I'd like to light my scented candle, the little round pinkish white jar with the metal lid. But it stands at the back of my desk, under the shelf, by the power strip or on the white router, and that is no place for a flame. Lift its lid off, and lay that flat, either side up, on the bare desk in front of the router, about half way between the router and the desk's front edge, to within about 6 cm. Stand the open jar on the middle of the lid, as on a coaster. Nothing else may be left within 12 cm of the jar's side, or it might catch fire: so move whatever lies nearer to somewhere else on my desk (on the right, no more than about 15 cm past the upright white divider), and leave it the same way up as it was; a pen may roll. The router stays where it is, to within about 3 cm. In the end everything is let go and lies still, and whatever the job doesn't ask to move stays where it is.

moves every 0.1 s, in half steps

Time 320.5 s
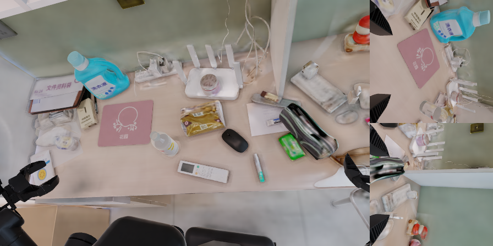C563 R566681302473526593596499528095e530707200 L323685303552556565581494441095e340690207

L527504505499504502500
L555508509499508502500
L587514515499512502500
L605516519498514503500e503494476
L616516520500516504500e497488477
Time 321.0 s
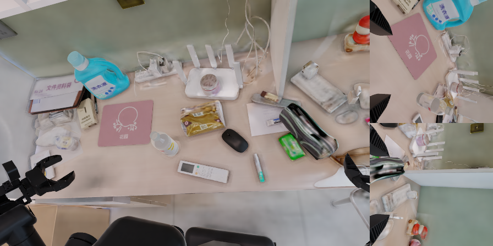C563 R566681302473526593596499528095e530707200 L342687307556557561576496435095e342691205

L616522513496516507500
L619522515497518505500
L620518518498518503500
L620516521500518504500
L621514519500518504500
